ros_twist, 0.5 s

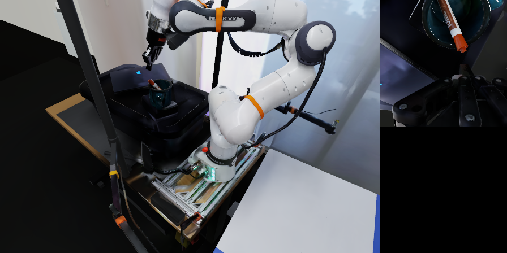R 386 20 422, 28 20 -94, -34 94 10, 0. Camera -289 545 878, 47 -55 -69, -76 -65 0

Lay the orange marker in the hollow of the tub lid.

twist: {linear: {x: -0.034, y: -0.025, z: -0.007}, angular: {x: -0.09, y: -0.02, z: 0.30}}
gripper: {position: 0.000}
